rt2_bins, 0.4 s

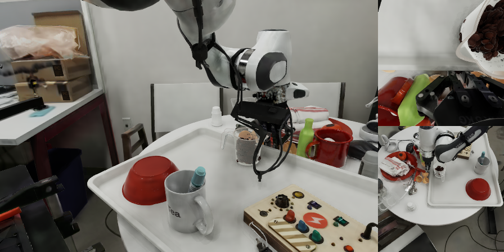R 775 8 15, 8 0 -100, -8 100 0, 15. Camera 159 -364 396, 58 72 -39, 76 -65 -6

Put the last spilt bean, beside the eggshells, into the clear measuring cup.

0 127 129 156 128 128 128 254
